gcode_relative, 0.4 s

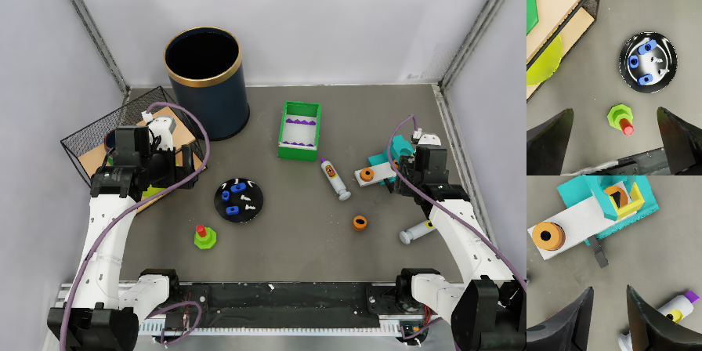R 286 -327 119, 68 -14 -72, -17 -98 2, 35. L 259 266 224, 64 -23 -74, -17 -97 16, 88. Camera -157 31 965, 48 3 -87, 1 -100 -3

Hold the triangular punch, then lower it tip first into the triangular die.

T1 G91 G1 X-18.5 Y2.5 Z-1.2 A-1.1 B1.1 C-15.5 S40.5
T2 G91 G1 X0.0 Y0.0 Z0.0 A0.0 B0.0 C0.0 S87.6
